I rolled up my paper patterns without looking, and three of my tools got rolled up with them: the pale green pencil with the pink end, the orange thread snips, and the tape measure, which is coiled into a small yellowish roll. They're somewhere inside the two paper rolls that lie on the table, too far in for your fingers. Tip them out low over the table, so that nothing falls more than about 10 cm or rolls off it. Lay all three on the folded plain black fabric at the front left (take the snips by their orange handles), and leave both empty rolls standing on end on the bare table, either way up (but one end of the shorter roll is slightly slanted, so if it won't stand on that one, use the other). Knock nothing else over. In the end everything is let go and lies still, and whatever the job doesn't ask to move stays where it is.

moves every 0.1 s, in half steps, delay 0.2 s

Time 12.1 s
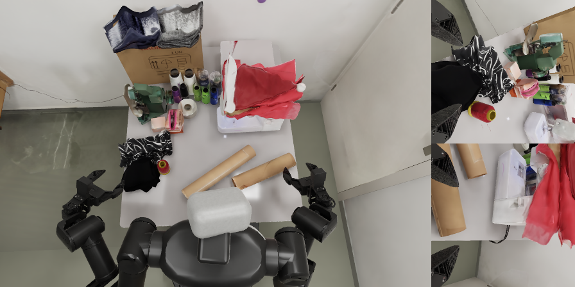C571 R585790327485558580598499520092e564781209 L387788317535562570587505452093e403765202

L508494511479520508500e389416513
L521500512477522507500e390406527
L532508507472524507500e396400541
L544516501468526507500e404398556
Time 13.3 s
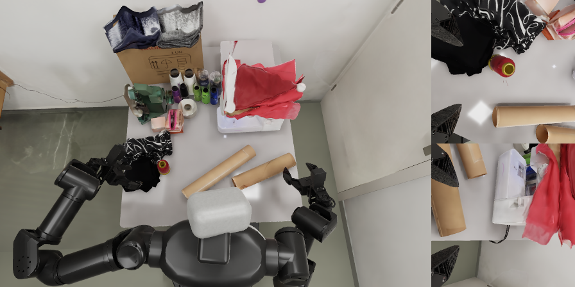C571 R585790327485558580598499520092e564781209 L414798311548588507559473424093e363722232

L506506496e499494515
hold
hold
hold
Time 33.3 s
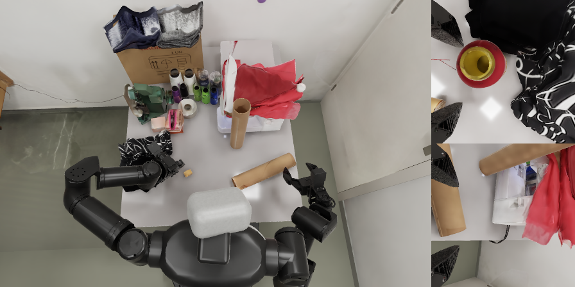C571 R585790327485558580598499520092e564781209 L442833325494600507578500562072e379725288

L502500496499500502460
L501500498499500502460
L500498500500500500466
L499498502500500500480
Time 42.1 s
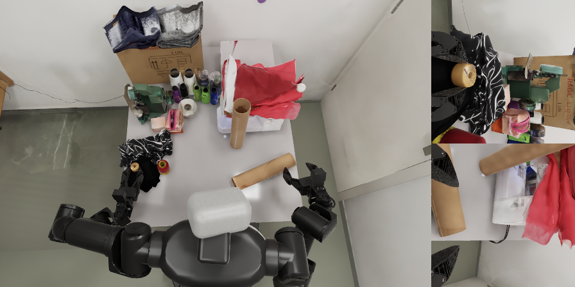C571 R585790327485558580598499520092e564781209 L397821332505526596600500495040e368737257

hold
L499504502
L499506502
L500508500
L499510497
L498510499
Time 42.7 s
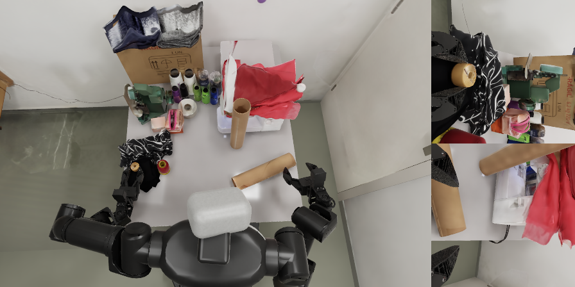C571 R585790327485558580598499520092e564781209 L397822333505526596600500495040e368738257

L498510499
L501510498
L499508497
L499508497
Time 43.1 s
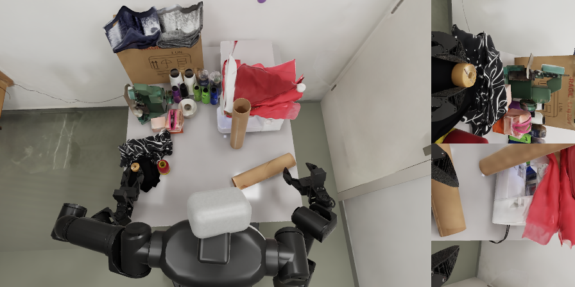C571 R585790327485558580598499520092e564781209 L397823333505526596600500495040e369739258

L499510497
L500500500
L500500500
hold
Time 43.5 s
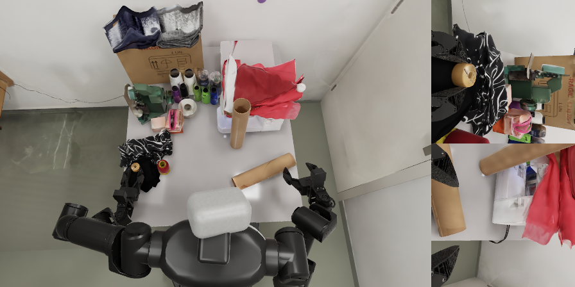C571 R585790327485558580598499520092e564781209 L397824333505526596600500495040e369740258

hold
hold
L500500500501500498514
L500498500501500498514
L500500500500500500513
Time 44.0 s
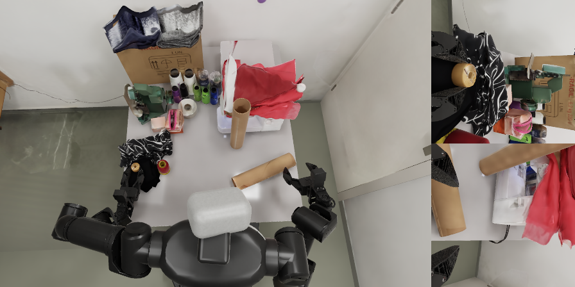C571 R585790327485558580598499520092e564781209 L397823333505526596600499495040e369739258

L501500498500500500506
L504474497497502501500
L504450497496504500500
L501438498492506503500
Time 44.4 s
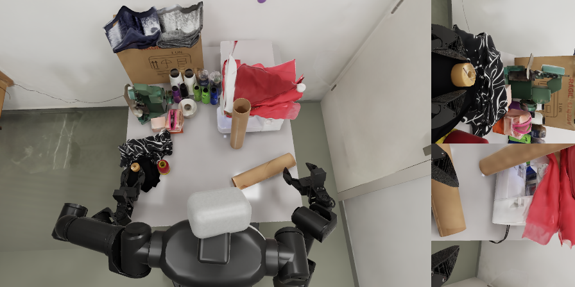C571 R585790327485558580598499520092e564781209 L398822332506527596600500494052e368736256

L504444497487510505500
L506446496482514505500
L508448497480516506500
L510448498480516506500
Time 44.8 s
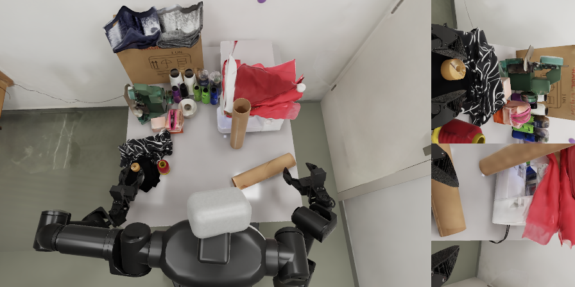C571 R585790327485558580598499520092e564781209 L400814330514538591599502484052e363720247

L512446499479518508500
L513446500479518508500
L514446502479518508500
L515448501479520508500
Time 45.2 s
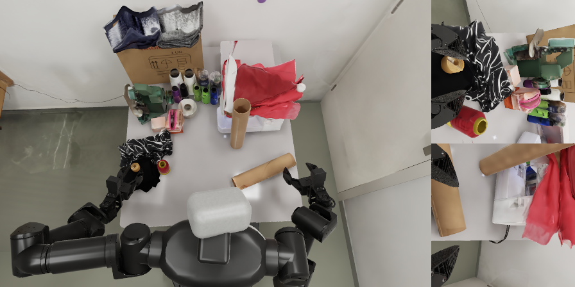C571 R585790327485558580598499520092e564781209 L403806327524557578595502469052e363701233

L515448501478522509500
L515450501478522509500
L517450502478522509500
L508466506490512506500
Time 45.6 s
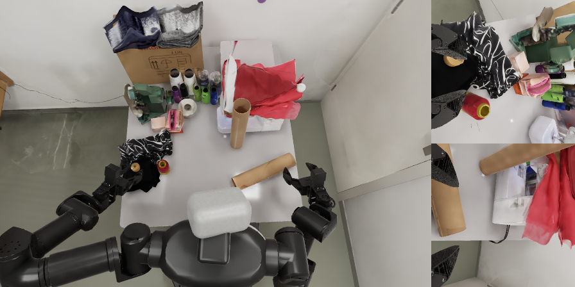C571 R585790327485558580598499520092e564781209 L406799325531571563590500456052e365691228

L501478512
L499496502
hold
hold
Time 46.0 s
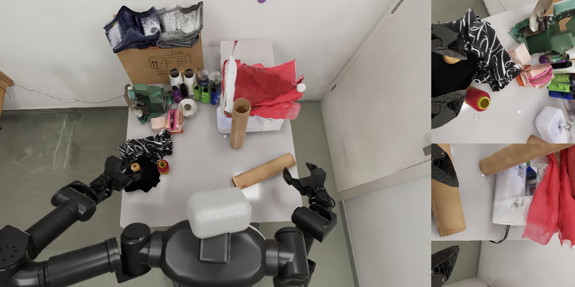C571 R585790327485558580598499520092e566781209 L407795325532575558588500452052e367687227

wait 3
R491506500495486491500
R482514500492474485500
R479520499489468481500
R479522497489468481500
R479520497489466481500
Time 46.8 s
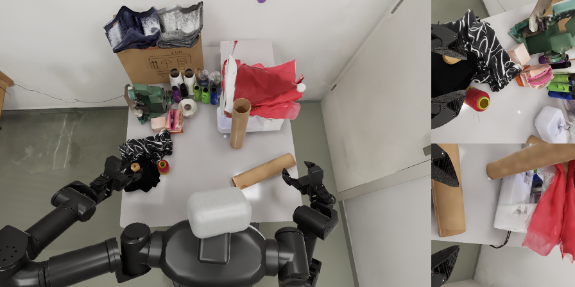C571 R582792327478564573592490537092e575778209 L407795326532574559588500452052e367687227

R479522499489466481500e575466505
R479520499489468481500
R479520497490468480500
R479520499490468480500
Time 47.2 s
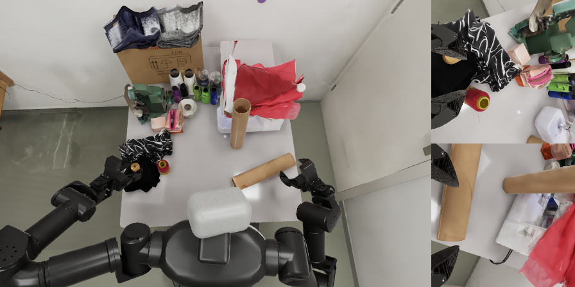C571 R578795327471571564581483556092e587773210 L407795326532574559588500452052e367687227

R481520498489468481500
R480518499489468481500
R480518499490468480500
R480518499490466480500
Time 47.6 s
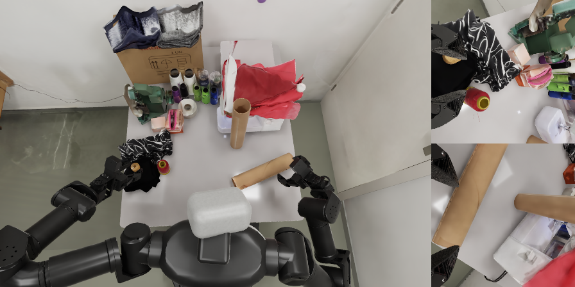C571 R573799326468581550561477576092e601764216 L407795326532574559588500452052e367687227

R480518499489466481500
R482516500489468481500
R482516500490468480500
R481516502490468480500
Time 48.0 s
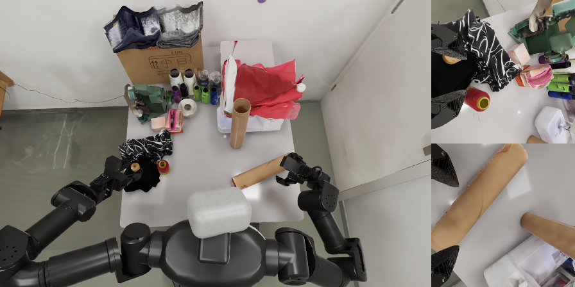C571 R569802326469587538541477588092e609758223 L407795326532574559588500452052e367687227

R481518502490468480500
R481516502492466480500
R482516500491466482500
R484516501489468481500
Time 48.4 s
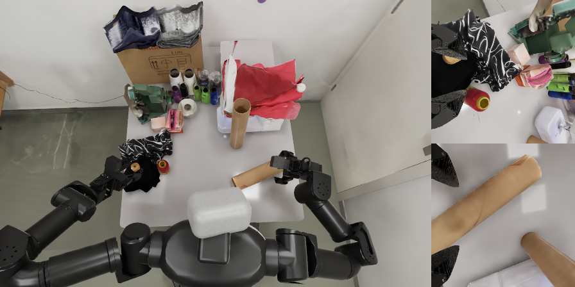C571 R565805326475594525516479596092e615751234 L407795326532574559588500452052e367687227

R483516503490468480500
R480514504492468480500
R479514503492468480500
R480514504491470482500
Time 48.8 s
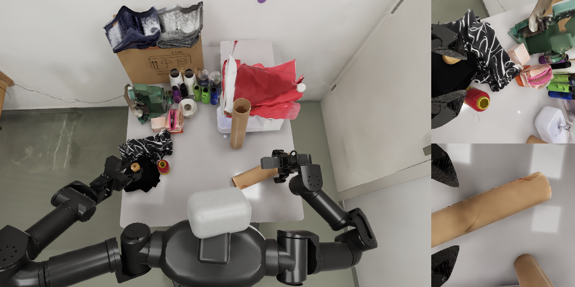C571 R561809325484598513491486599092e615750245 L407795326532574559588500452052e367687227

R483512503494476486500e493490548
R489508504494482488500e499482539
R496504503496488494500
R496504503496490494500
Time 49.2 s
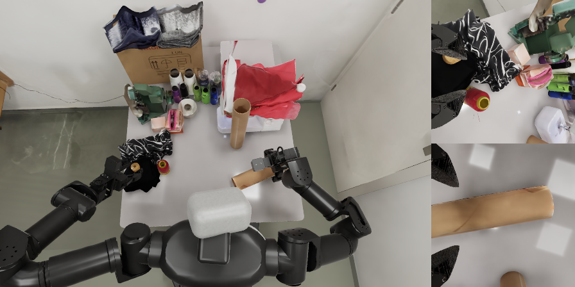C571 R558811325492600505472493596092e612750253 L407795326532574559588500452052e367687227

R493506501497488492500
R490508502497486492500e495488529
R491508500495486491500e499482530
R496504503497488492500
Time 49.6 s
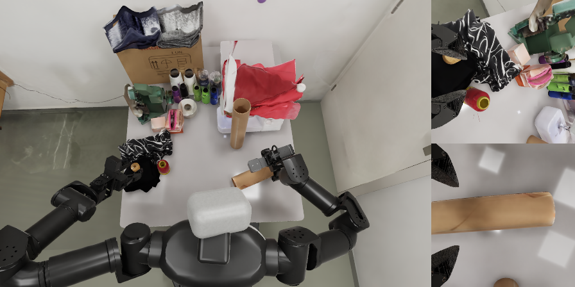C571 R556812325497600502464497593092e612749257 L407795326532574559588500452052e367687227

R496502503497494496500
hold
hold
hold
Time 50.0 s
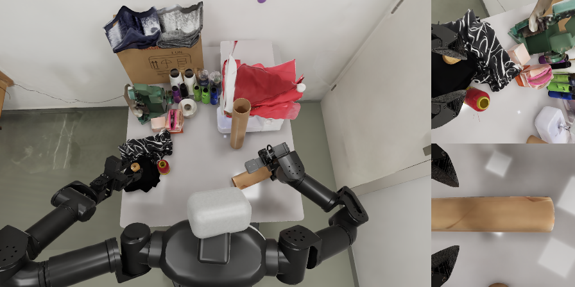C571 R556813325500600500459500591092e611747261 L407795326532574559588500452052e367687227

hold
R500538500e495510496
R502608496e486530487
R505630485e484536481
R503578479e491522487
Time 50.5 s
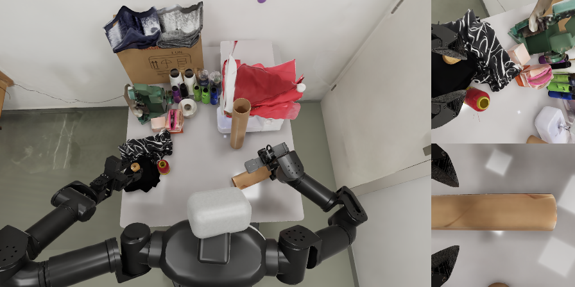C571 R556821327500600502459498591092e610749260 L407795326532574559588500452052e367687227

R502522492
hold
hold
hold
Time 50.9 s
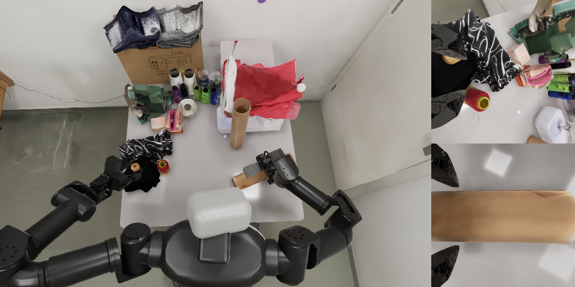C571 R556831324500600500459500591092e609752259 L407795326532574559588500452052e367687227

R501500503502500501460
R501500503502500501460
R501500498500500500460
R499500497500500500460
R498500499500500500460
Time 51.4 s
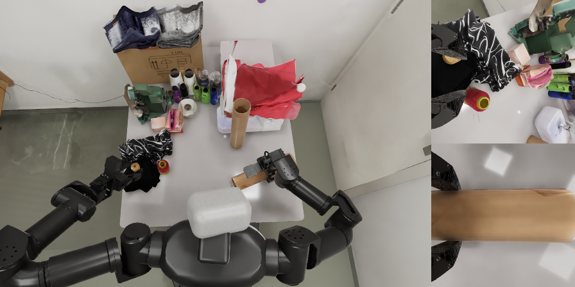C571 R556831325500600501459499591072e609752258 L407795326532574559588500452052e367687227

R500500500500500500460
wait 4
R494478504506500501490
R487456509513500502490
R476454517521498501490
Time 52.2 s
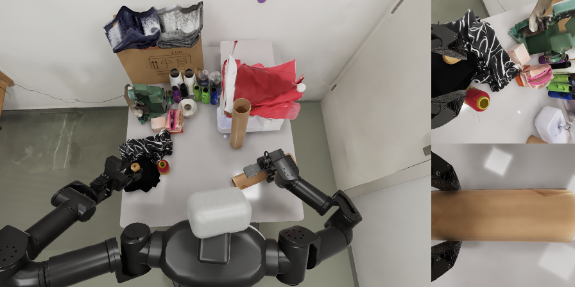C571 R556830324500600502459498591072e609752258 L407795326532574559588500452052e367687227

R469464523530498503490
R459474520533496505490
R457480519536496504490
R455484520538496505490
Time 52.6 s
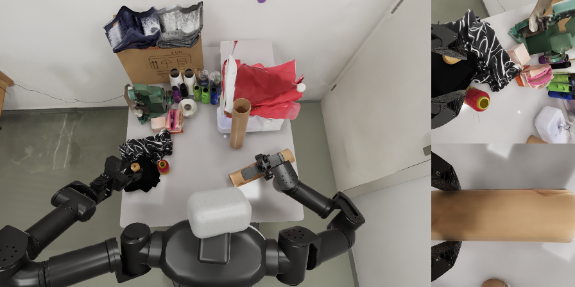C571 R550822330498598522459479589072e610752255 L407795326532574559588500452052e367687227

R454484518537496507490
R456484519535498506490
R455484520536498504490
R451484519538496505490
